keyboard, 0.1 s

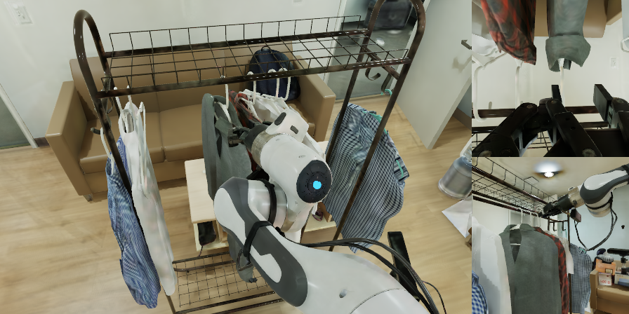R 18 489 629, -32 34 88, -94 0 -34, 40. Camera 1426, 0 69 72, 100 0 0

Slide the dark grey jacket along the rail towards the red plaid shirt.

> d1 s3
